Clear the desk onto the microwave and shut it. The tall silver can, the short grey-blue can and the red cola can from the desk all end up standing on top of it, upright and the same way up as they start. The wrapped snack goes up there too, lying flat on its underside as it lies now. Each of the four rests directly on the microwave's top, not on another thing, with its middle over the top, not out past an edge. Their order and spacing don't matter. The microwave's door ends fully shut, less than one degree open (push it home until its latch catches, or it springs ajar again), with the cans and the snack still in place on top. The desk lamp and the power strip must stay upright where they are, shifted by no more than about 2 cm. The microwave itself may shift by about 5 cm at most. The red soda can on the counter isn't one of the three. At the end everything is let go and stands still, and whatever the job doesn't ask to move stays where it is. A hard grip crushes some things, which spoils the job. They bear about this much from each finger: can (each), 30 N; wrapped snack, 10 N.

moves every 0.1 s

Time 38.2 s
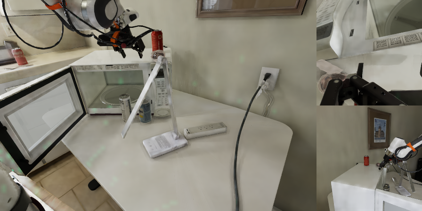C530 R462551452518589543406502534089e414456321

R451553436488506506500
R455563448489505506500
R464565462491505504500
R472562475493504503500
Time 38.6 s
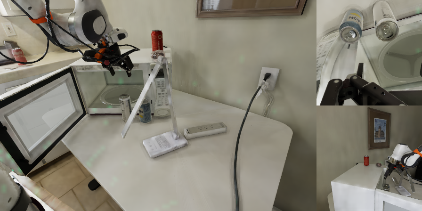C530 R449569437514594531408501538089e412455318

R481548487496503502500
R488536494498502502500
R494520498
R497508500
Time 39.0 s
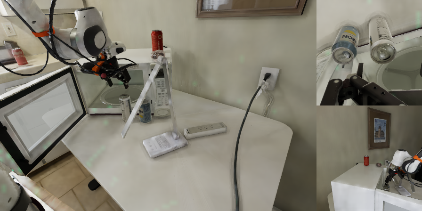C530 R445580435511596527408500539089e413456323

R498502500
hold
hold
hold
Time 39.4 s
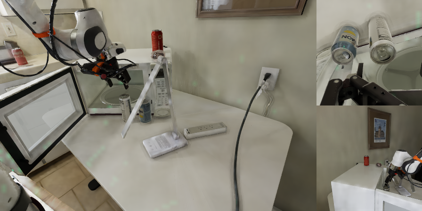C530 R445581435512595528408500540089e414457323

hold
hold
R500500498
R501500498
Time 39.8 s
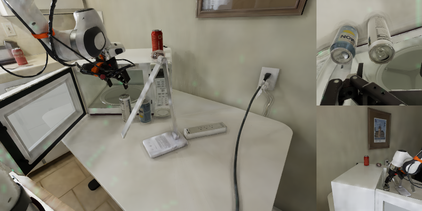C530 R445581435512595528408500540089e414457323

R501499498
R501499498
R501498498
R501498499
R500498499
